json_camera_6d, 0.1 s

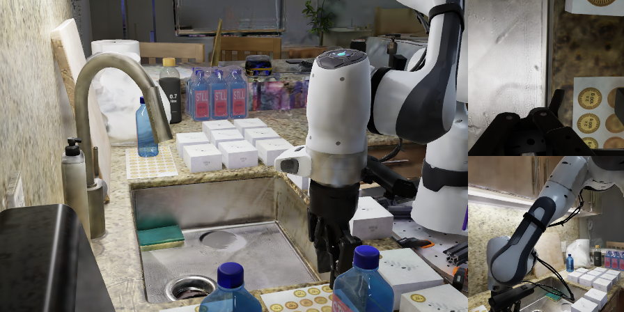R 153 188 800, 2 95 32, 26 30 -92, 40. Camera 459, 0 -95 -32
{"arm": {"position": [0.153, 0.188, 0.800], "rotation": [0.966, -0.102, 0.236, 0.256, 0.303, -0.918], "gripper": 0.040}}

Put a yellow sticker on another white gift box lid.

{"arm": {"position": [0.151, 0.192, 0.797], "rotation": [0.966, -0.100, 0.239, 0.258, 0.308, -0.916], "gripper": 0.040}}
